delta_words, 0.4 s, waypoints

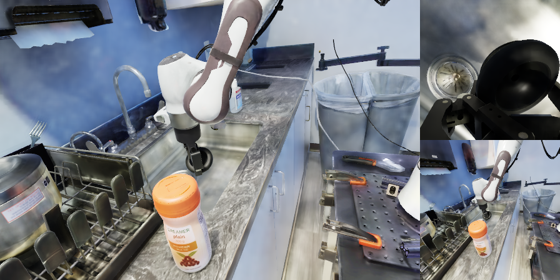R -110 415 628, -2 99 13, 28 13 -95, 83. Camera 542, -7 46 88, 99 15 0

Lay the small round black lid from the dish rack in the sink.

R left 10 down 61 away 11 tipaway 1 ccw 1 tipleft 1 close 40
